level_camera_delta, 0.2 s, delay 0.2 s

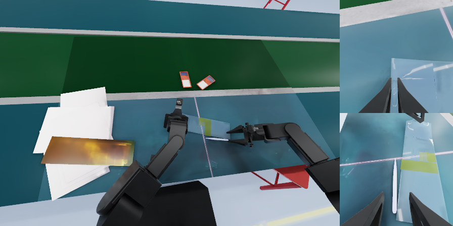R 361 601 176, -81 59 4, 4 0 100, 40. L 97 617 270, 7 80 60, 99 -1 -11, 8. Camera 647, 11 90 43, 99 -12 0

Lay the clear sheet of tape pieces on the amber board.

R500500500500500500501 L495469510506501500492
